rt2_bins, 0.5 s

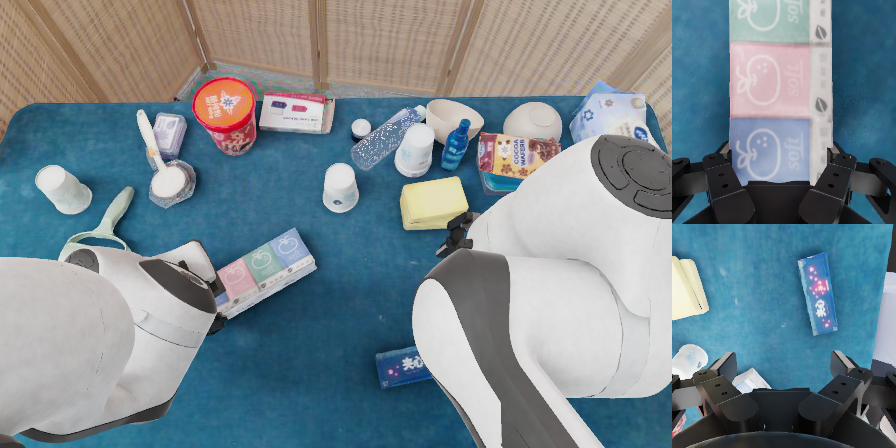R 395 -114 257, -1 17 -99, -100 -7 0, 85. L 389 253 24, 16 -20 -97, -80 -60 0, 65. Camera 236 9 848, 36 4 -93, 11 -99 0

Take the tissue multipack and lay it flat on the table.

0 128 128 128 128 128 128 0 128 128 127 128 129 128 179
